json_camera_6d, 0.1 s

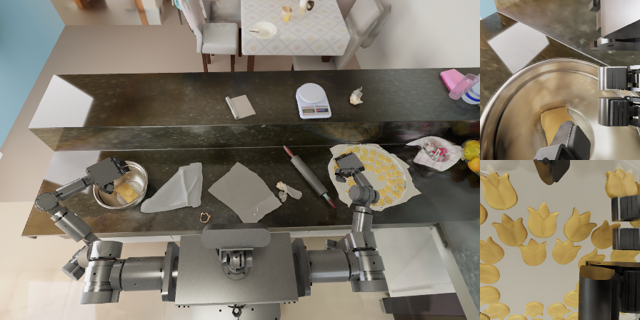R 564 73 1367, 25 60 76, -33 79 -51, 57, tips -60 -58 142, -72 -121 139, -50 -143 139, -6 -90 63. L -579 81 1174, -38 40 84, 35 -78 53, 22, tips -57 92 119, -57 117 115, -35 143 124, -11 105 32. Camera 1257, 2 -51 -86
{"right": {"position": [0.564, 0.073, 1.367], "rotation": [0.911, 0.123, -0.393, -0.328, 0.794, -0.512], "gripper": 0.057, "thumb": [-0.060, -0.058, 0.142], "index": [-0.072, -0.121, 0.139], "middle": [-0.050, -0.143, 0.139], "ring": [-0.006, -0.090, 0.063]}, "left": {"position": [-0.579, 0.081, 1.174], "rotation": [-0.857, -0.492, -0.157, 0.348, -0.775, 0.527], "gripper": 0.022, "thumb": [-0.057, 0.092, 0.119], "index": [-0.057, 0.117, 0.115], "middle": [-0.035, 0.143, 0.124], "ring": [-0.011, 0.105, 0.032]}}

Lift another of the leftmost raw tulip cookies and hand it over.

{"right": {"position": [0.566, 0.074, 1.372], "rotation": [0.915, 0.115, -0.386, -0.317, 0.796, -0.516], "gripper": 0.061, "thumb": [-0.060, -0.058, 0.142], "index": [-0.072, -0.121, 0.139], "middle": [-0.050, -0.142, 0.139], "ring": [-0.006, -0.090, 0.063]}, "left": {"position": [-0.579, 0.081, 1.174], "rotation": [-0.857, -0.491, -0.157, 0.348, -0.775, 0.527], "gripper": 0.024, "thumb": [-0.057, 0.092, 0.119], "index": [-0.057, 0.116, 0.114], "middle": [-0.034, 0.142, 0.123], "ring": [-0.011, 0.105, 0.032]}}
